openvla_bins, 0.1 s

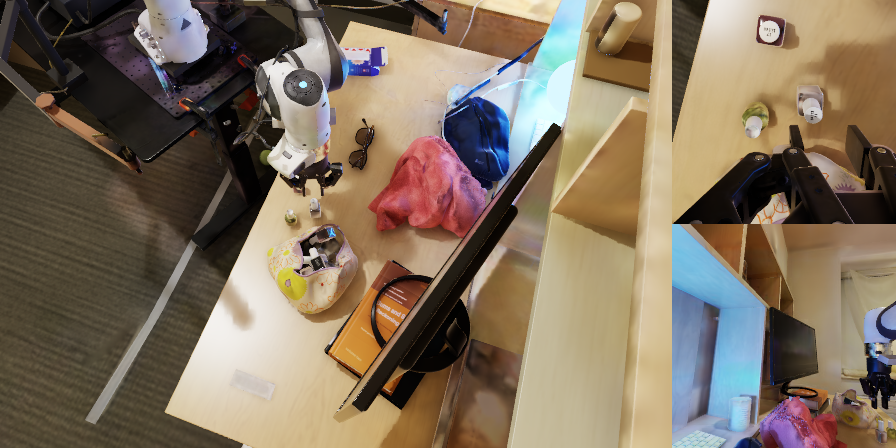R -53 -78 1186, 1 46 89, 100 -4 1, 37. Camera 1138, -1 -45 -89

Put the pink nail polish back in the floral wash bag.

128 129 130 128 128 128 110
